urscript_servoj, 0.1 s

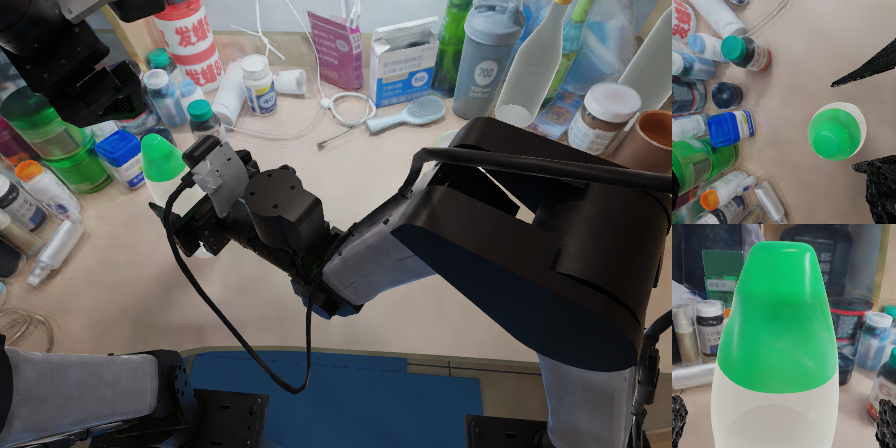R joints 61 117 53 63 0 1, 258 247 163, 47 88 -2, 88 -47 0, 93. L joints 12 76 99 -84 6 59, 273 277 318, 48 1 -87, -65 -67 -37, 94. Camera -45 7 557, 54 8 -84, 9 -100 -4
servoj([1.0714, 2.0334, 0.9165, 1.1062, -0.0067, 0.0096]) # right
rq_move(2) # right
servoj([0.2146, 1.3319, 1.7326, -1.4672, 0.0987, 1.0248]) # left
rq_move(0) # left

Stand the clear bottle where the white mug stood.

servoj([1.0729, 2.0875, 0.9970, 1.0429, -0.0061, 0.0145]) # right
rq_move(1) # right
servoj([0.1824, 1.3089, 1.7261, -1.5138, 0.0571, 1.3162]) # left
rq_move(34) # left
